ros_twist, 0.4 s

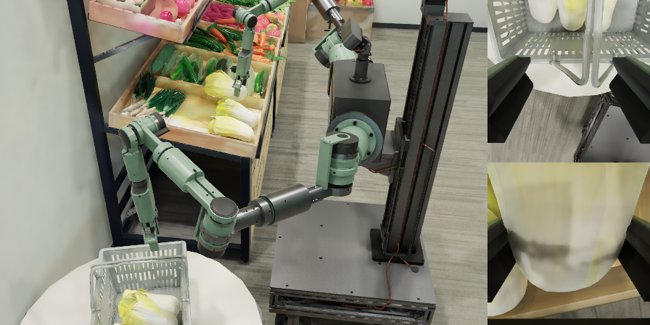R 418 -532 353, 15 -5 -99, -22 -97 1, 58. L 498 529 422, -9 -2 -100, 26 -97 0, 52. Camera 109 1551 1407, 11 -82 -56, -99 -14 0

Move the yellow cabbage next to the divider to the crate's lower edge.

right_twist: {linear: {x: -0.120, y: 0.007, z: -0.092}, angular: {x: 0.02, y: 0.06, z: 0.00}}
right_gripper: {position: 0.017}
left_twist: {linear: {x: 0.000, y: 0.000, z: 0.000}, angular: {x: 0.00, y: 0.00, z: 0.00}}
left_gripper: {position: 0.053}
